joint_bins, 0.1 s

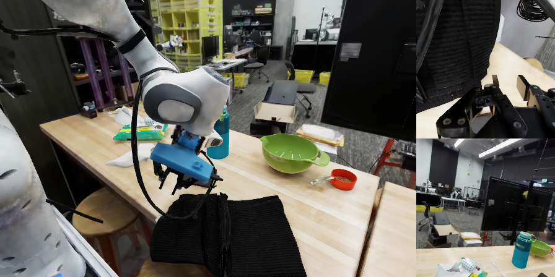R joints -9 -8 -15 -156 16 129 -61, 305 -72 68, -18 35 -92, -39 83 40, 35. Camera -24 -457 478, 71 53 -46, 59 -81 -2

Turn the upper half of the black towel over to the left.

128 127 128 128 127 129 129 100
